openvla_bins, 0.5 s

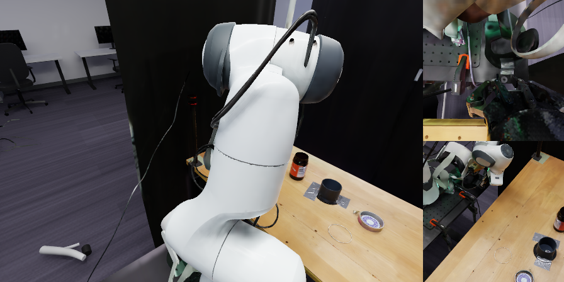R 38 327 831, -34 91 25, -62 -41 67, 38. Camera 722, 0 -85 -53

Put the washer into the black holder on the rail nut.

128 128 128 128 128 128 109
